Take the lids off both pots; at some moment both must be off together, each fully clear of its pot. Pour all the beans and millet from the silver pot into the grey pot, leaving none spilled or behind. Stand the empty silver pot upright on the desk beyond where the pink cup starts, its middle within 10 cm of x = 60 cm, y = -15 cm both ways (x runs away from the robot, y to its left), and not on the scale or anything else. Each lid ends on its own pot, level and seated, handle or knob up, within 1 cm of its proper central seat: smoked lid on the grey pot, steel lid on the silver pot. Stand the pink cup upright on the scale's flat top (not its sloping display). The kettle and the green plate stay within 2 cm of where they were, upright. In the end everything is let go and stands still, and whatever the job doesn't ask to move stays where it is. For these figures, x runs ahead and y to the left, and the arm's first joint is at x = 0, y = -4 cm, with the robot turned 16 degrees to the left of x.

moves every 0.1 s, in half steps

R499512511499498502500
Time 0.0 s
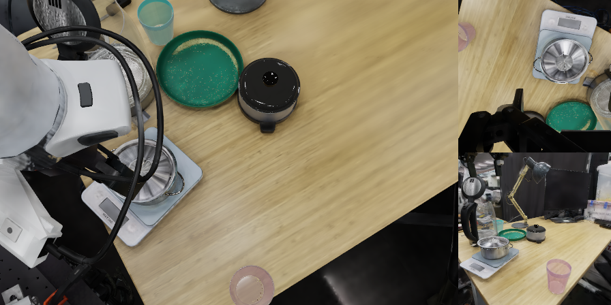C570 R460636294508599509417501555089e355549226

R499524521497494503500
R500546537495490505500
R501562549493488506500
R504576555493488506500
R506582554495488505500
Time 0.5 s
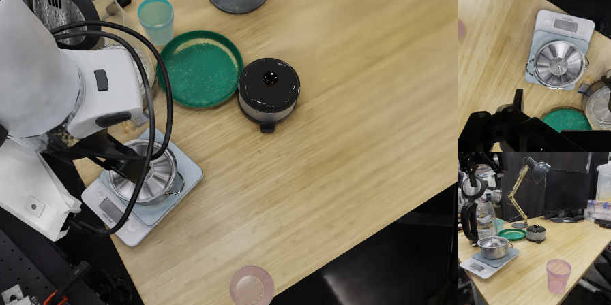C570 R459645299504600505414501551089e362547231

R507586550495490505500
R506586546497490505500
R507586540497490505500
R505588536499490504500
R506588531501492502500
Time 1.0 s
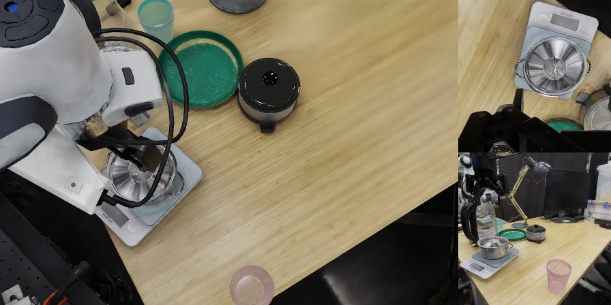C570 R459661306501600502411500546089e372544241

R505590528501492502500
R504588522501494502500
R505582517
R506566513
R507554511
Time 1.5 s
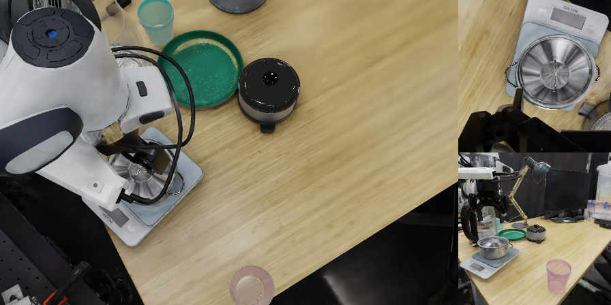C570 R459676309499600500410500544089e381543251

R506544509
R506536509
R504532507
R504526507
R503520505
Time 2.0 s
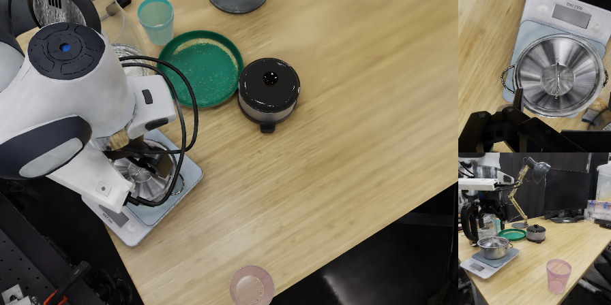C570 R459682309499600500410499544089e385543256

R503518505
R503518505
R503518505
R503516503
R503512503
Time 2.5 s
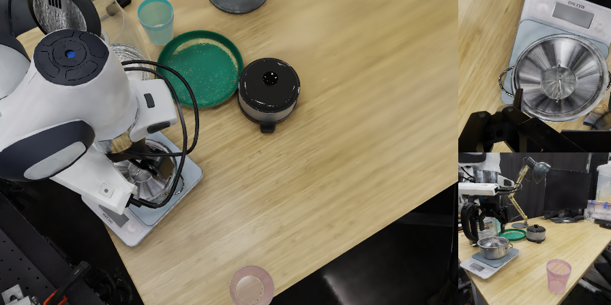C570 R459685309499600500410499544089e387544258

R503506503
R503502505
R503500505
R503500505
hold
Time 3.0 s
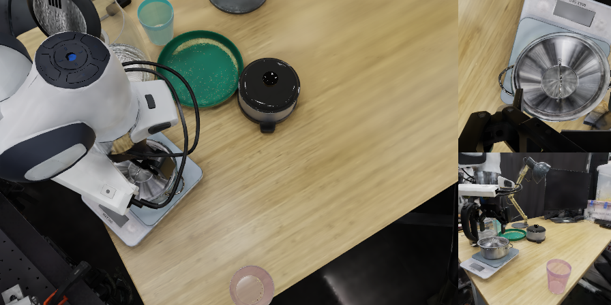C570 R460686310499600501410499544089e387544259

hold
hold
hold
hold
hold
R499512498
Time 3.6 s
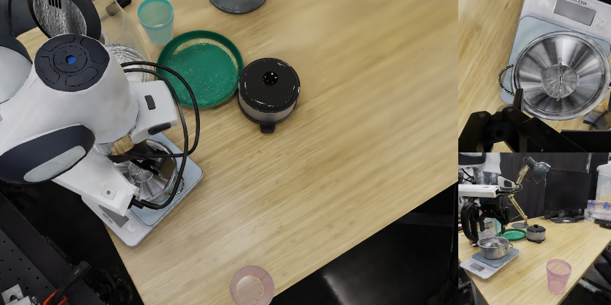C570 R460686310500600502410499543089e388544259

R499526496
R499534496
R500538494
R501528498498500501460
R504518499498498501460
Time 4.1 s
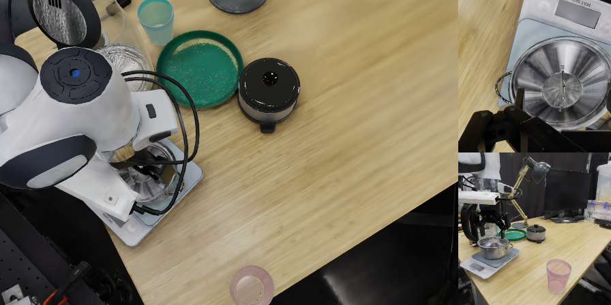C570 R459691309500600502410499544081e390545262

R502508501498498501460
R502502501500500500460
R505498503500500500460
R505498503500500500460
R504498501500500500460
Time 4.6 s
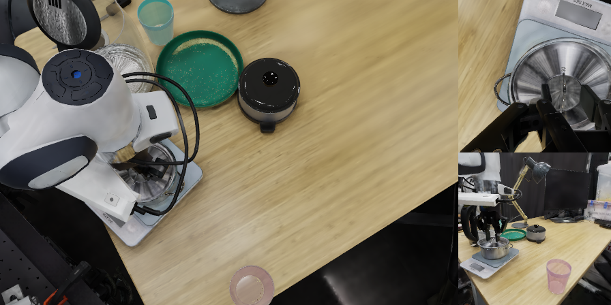C570 R459692309500600501410499543033e390545262

R504498501500500500463
R502498501500500500472
R502498501500500500482
R502498501500500500491
hold
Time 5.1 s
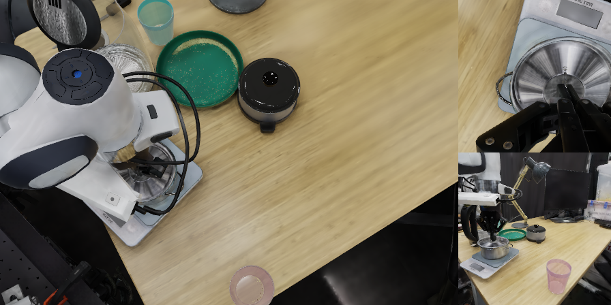C570 R460692309500600502410499543004e390545262

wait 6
R500482500
R500464500
R498448499
R495436495
R492446492
R493460488
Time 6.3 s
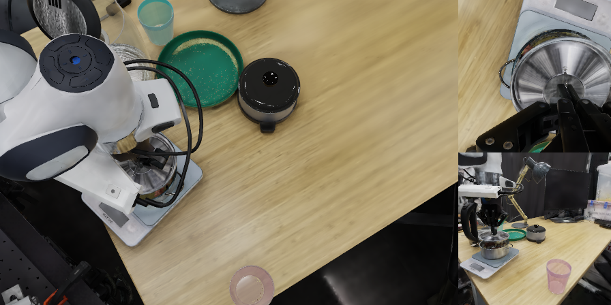C570 R461685311499600503410498543004e388544259

R491476484
R493486481
R493492481494502500496
R493492481494502500496
R494492485
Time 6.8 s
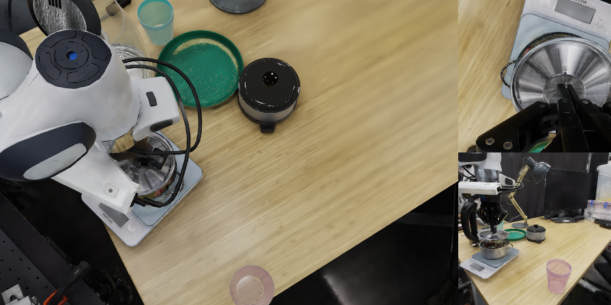C570 R460684310499600502409499542004e386544257

R495492491
R495494495
R493498498
R494502500
R496502501
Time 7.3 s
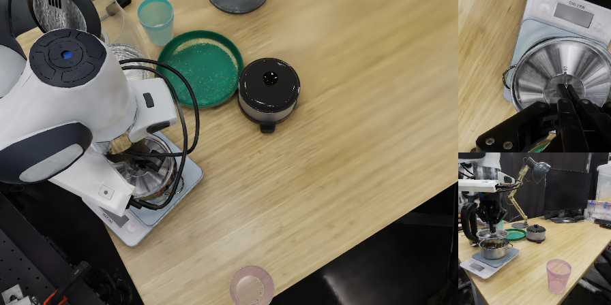C570 R460683309499600501410499543004e385543256

hold
hold
hold
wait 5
R527504507502504499497
R549508512501510498497
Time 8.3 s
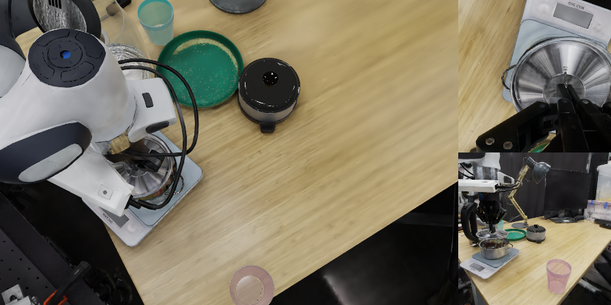C570 R460683309500600501410499544004e386544256

R576512519501514498497
R596518526501518498497
R608524531503520497497
R615530533503522497497
R617532535503522497496
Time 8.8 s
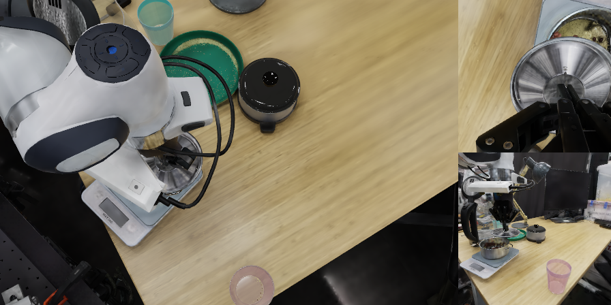C570 R474683312502600502415500553004e393546263

R619532534503522497497
R619532534503522495496
R619532534501520496497
R615540533501520496496
R611550534501520498496
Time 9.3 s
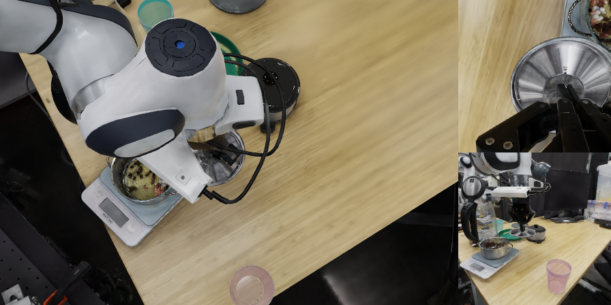C570 R492686316505600503423502563004e403551274

R595570530501518498496
R584586529501516498496
R561572525501510498497
R546576523503508497497
R535570522503506497496
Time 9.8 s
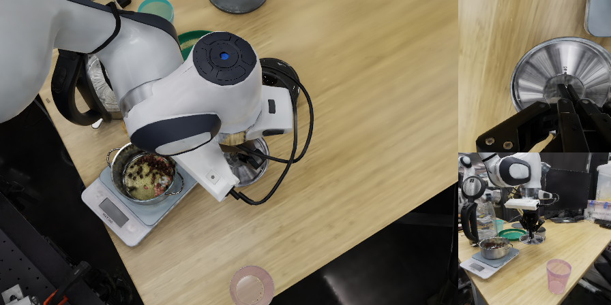C570 R502697318505600502428502569004e413559283

R530566519503504497496
R527560516
R525554514
R522548513
R520538513
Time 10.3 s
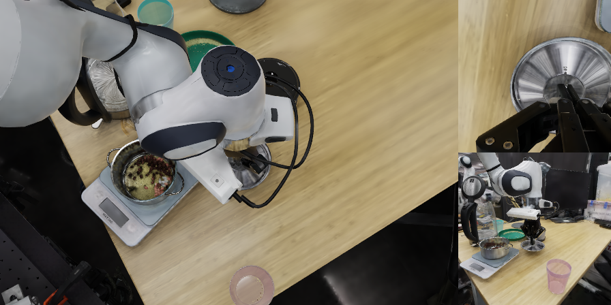C570 R504705319505600501429503570004e418564286

R518534512
R516530512
R515530510
R515526510
R515528510
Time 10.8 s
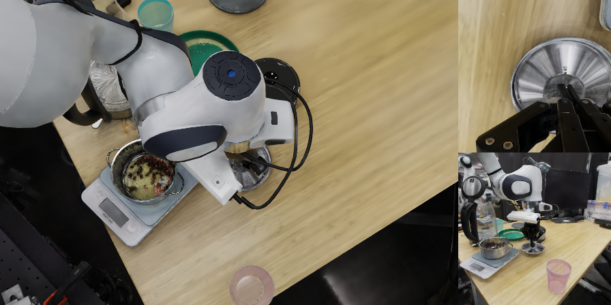C570 R504709319505600501429503571004e419566287

R515528510
R515524510505498497537
R515520508505498497537
R515516508503498497534
R514514507504496499525
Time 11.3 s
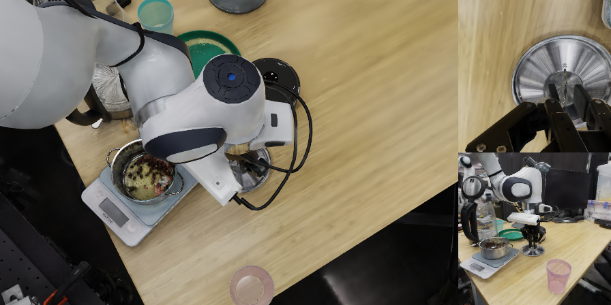C570 R504710319506600502430503571029e420567288

R513514509504496499516
R512516507504496499507
R510514506
R507512504
R505508503
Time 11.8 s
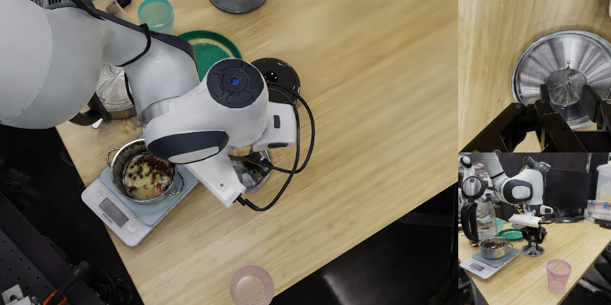C570 R506712320506600504429502570041e421568288

hold
hold
hold
hold
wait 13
R498476501500500500540
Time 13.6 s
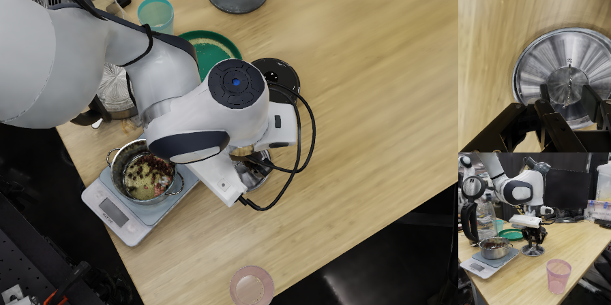C570 R506712320506600504429502570042e422568288

R498454501500500500540
R501432510498500501540
R500418516499500502536
R500418529495500505527
R505424540493502506518
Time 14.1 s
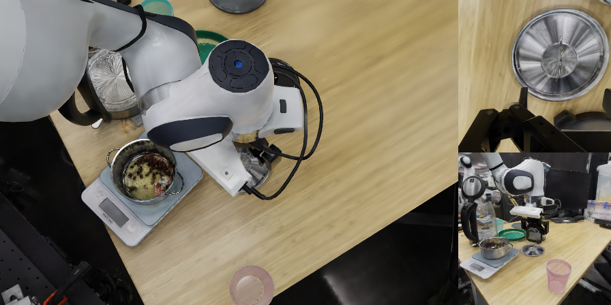C570 R508701325507599507428500569084e418565286

R512438553491502506509
R519452561489502507500
R524466566489502507500
R529478569488502507500
R533490570488502507500
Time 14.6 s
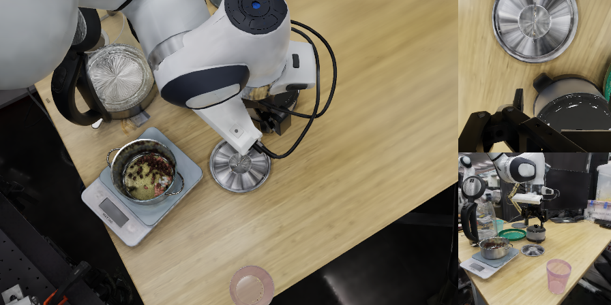C570 R510691338504600508428497569089e417565288

R535500569487504506500
R531506552487504506500
R529510546486502504500
R525510541486502504500
R524506537486502504500
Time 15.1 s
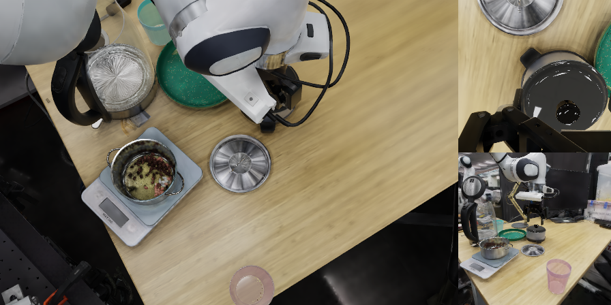C570 R514690349502600507428496569089e420570293

R521506534486502504500
R518506528488502503500
R516506523488504503500
R513508517488504503500
R510508516488504503500
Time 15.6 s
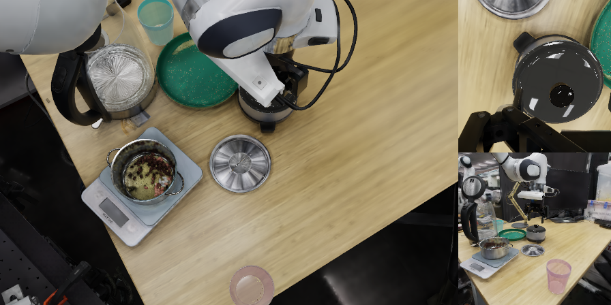C570 R517689354501600507428496569089e422574295

R510508516488502503500
R510506516488502503500
R509506510488502501500
R507508504488504501500
R504508499488504501500
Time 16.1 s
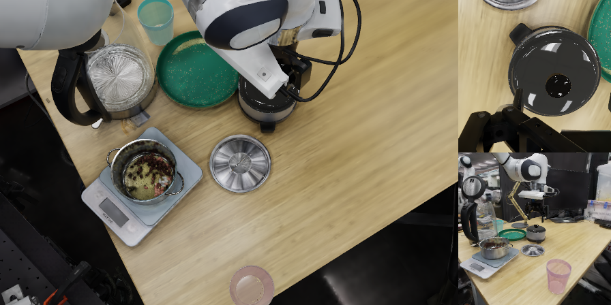C570 R518689357500600506428496569089e423576297

R501508496488504501500
R501508496488502501500
R501508496488502501500
R501506498490502501500
R502506499494502500500
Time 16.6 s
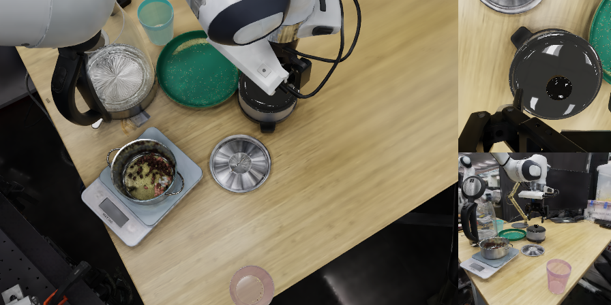C570 R518690357499600502429498570089e424578297

R504504499
R503500497
R503498495
R501496496
hold
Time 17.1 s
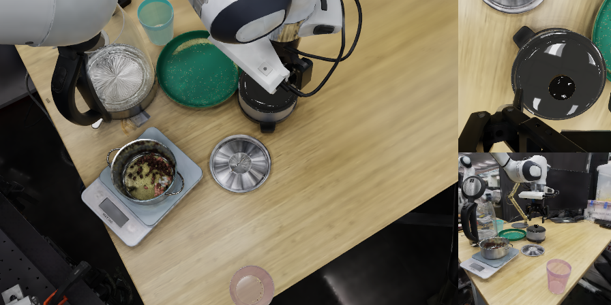C570 R518690356500600501429499570089e424579298

hold
R496498501
R496498501
R496498499
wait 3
R500514500
R502528501
R505540503
R507548504
R505536503
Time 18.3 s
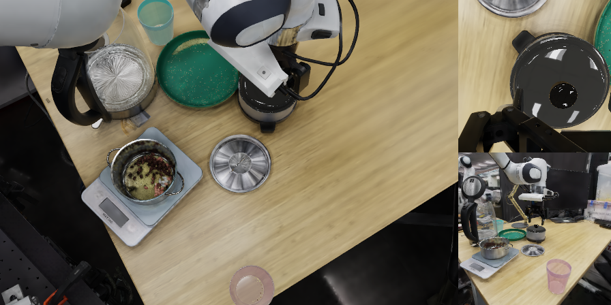C570 R517694355498600499429499570089e425580299

R505520503
R508508508505500497460
R508504508505500497460
R508504508505500497460
R508504508505500497460
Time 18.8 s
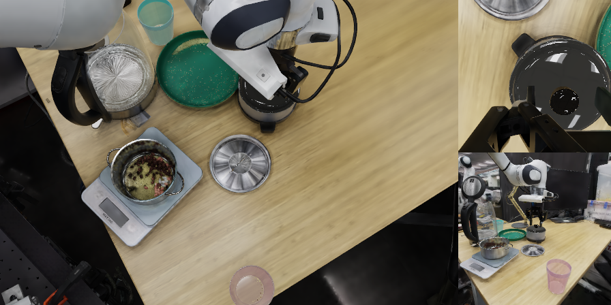C570 R517695355498600499429499570062e425581299

R508504508505500497460
R508504508505500497460
R506504507505500497460
R503506505504500499463
R499506504504500499470
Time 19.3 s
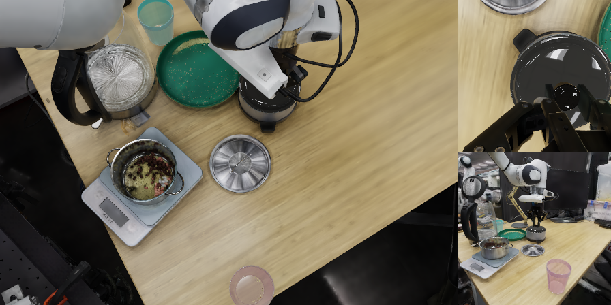C570 R518695356500600500429500570030e425581299

R499508502502500501471
R498506501502500501471
R496506501
R496506501
R496506501
R496506501
R496486501
R496468501
R496452501
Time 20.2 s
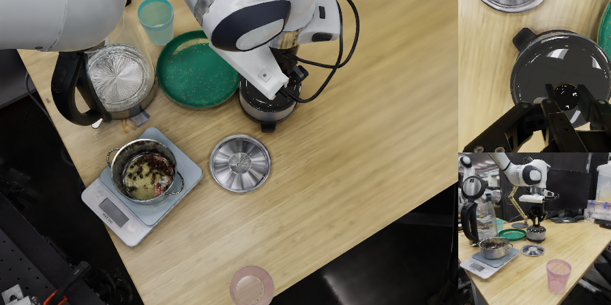C570 R519694356500600501429499571030e425581299

R496436501
R496440499
R493452496
R487468491
R487478489495498505490
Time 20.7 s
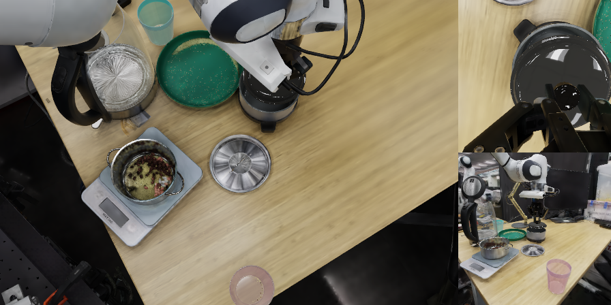C570 R520689358502600503429499571030e424578298

R486482487495498505490
R489482490
R494484491
R498488492
R500496494
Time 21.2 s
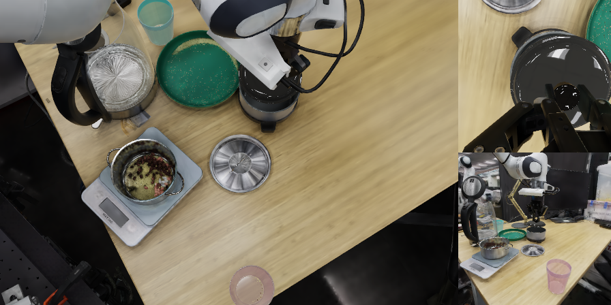C570 R518686357499600502429498570030e424577297

R503502495
R503504497
R501504498
R502502499
hold
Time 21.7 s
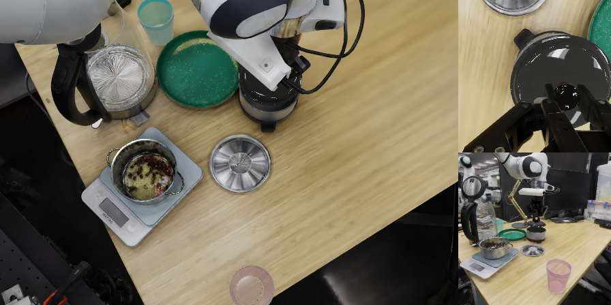C570 R518686356499600501428498570030e423577297

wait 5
R502502501
R502502501
R516502483
R528502466
R543502443
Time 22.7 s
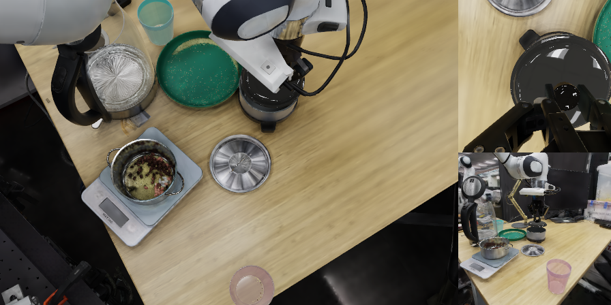C570 R520686353500600501429500570030e424577296

R551504428
R557506420
R557506420
R556508425
R556508429
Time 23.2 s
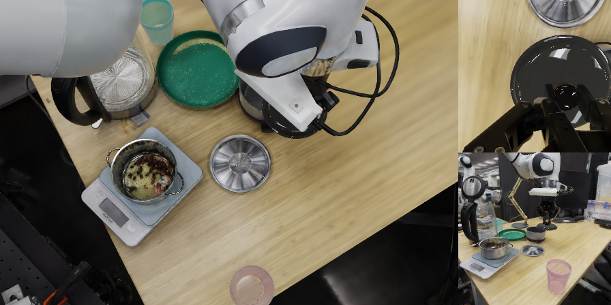C570 R530686338500600500429500571030e428577292

R553520436
R554530440
R551552451
R548568464
R540558485506498498490
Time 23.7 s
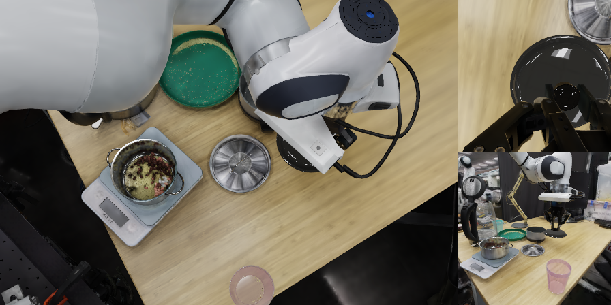C570 R536692324499600498429501571030e432580289

R533562501508498498490
R528560511508498498490
R525556516510498499490
R523552517510500499490
R523546517510500499490
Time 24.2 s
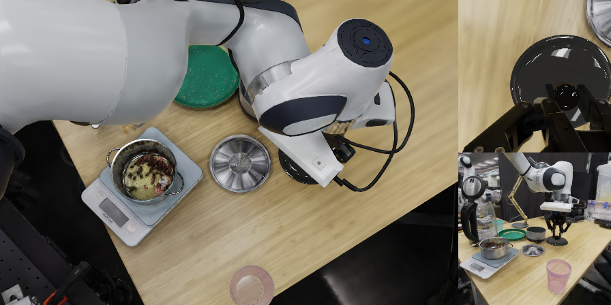C570 R538702322499600497429502570030e436585289

R522538519510500499490
R520528520510500499490
R520526521512500499490
R520524520512500499490
R520526520512500499490
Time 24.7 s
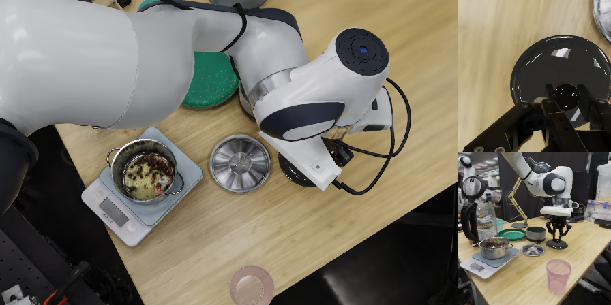C570 R538706322499600497429501570030e437587290

R517526518510500499490
R518526520510500499490
R518520520510500499529
R518516520512500499529
R518512520512500499529
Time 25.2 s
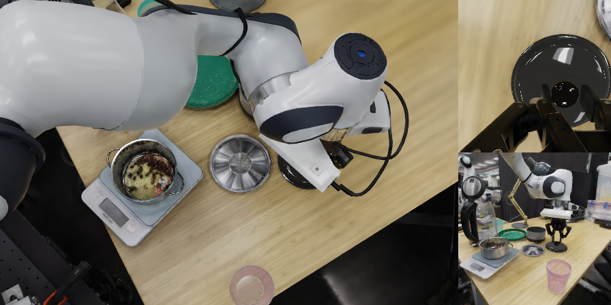C570 R538708322499600497429501570042e438589290

R517508518512500499521
R517508518510500499512
R515508519510500499500
R514510515508500498500
R511508510
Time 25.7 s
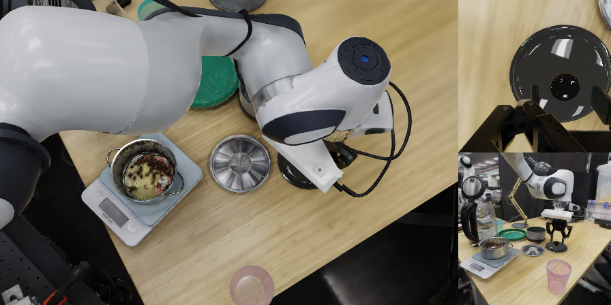C570 R540709324500600501429499570059e439590289

R505506505
hold
hold
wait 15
R493478498499500502500
R489458497499502502500
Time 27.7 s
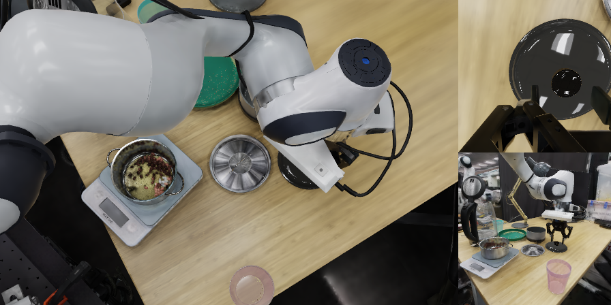C570 R541709325500600502429499570059e439590290

R462446498492506510500
R434442495489510520500
R410450495484514525500
R400458492481516528500
R395466489479518529500
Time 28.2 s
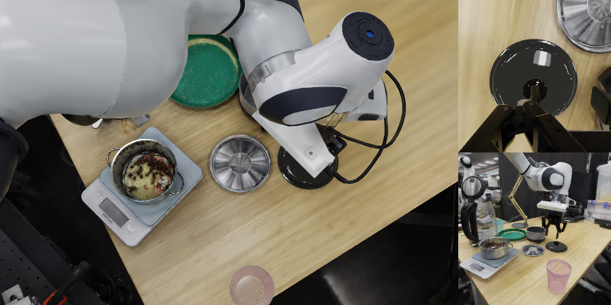C570 R530701327489599498432494573059e435585290

R396470484477518529500
R398472482476518527500
R400470481474518528500
R402470481474518528500
R402468481474518528500
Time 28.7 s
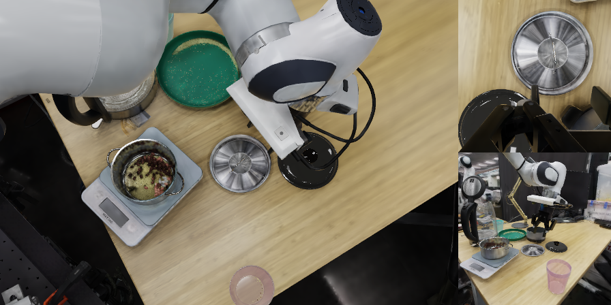C570 R512697327471595490441490580059e432582292

R404468480474518528500
R404466480474516526500
R404466482476516525500
R405466484476516525500
R403464485476518525500
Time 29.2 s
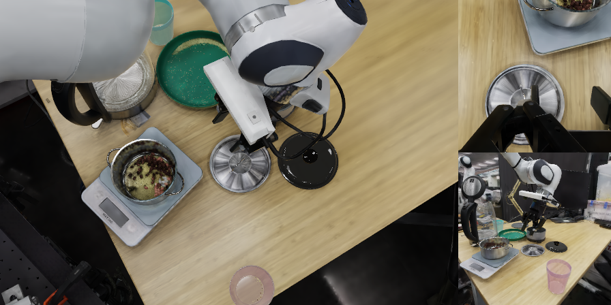C570 R495693326454587482450491586059e429580294

R401464487476518527500
R400464492476518527500
R401464495479520529500
R401466500479520529500
R405466501480520526500
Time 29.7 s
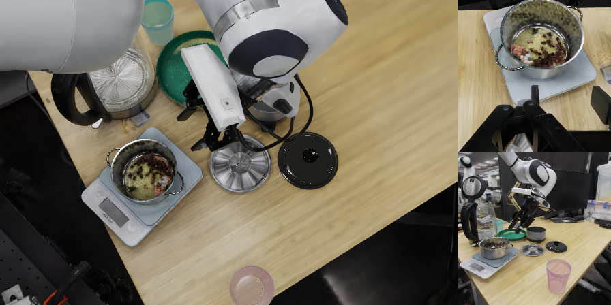C570 R478689325439576477458494591059e428579295

R427472499484516519500
R435476499486516516500
R440478500486514516500
R442480499486514516500
R449482501488512516500
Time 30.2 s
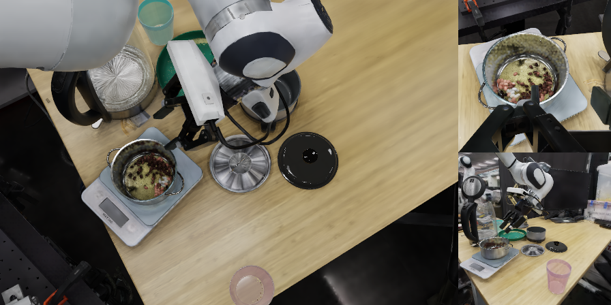C570 R467687325430568476464496593059e427579295

R461482502490510511500
R471490501492508508500
R477494500491508506500
R480500501491508506500
R480502501491508506500
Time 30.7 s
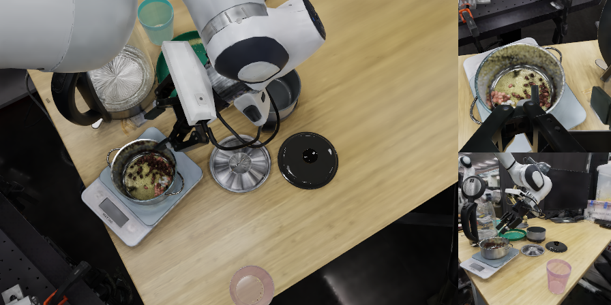C570 R464688325428565476466497594059e427579295

R482506503493508506500
R484508502493506506500
R490506503493506504500
R495504503493506504500
R497500505494506502500
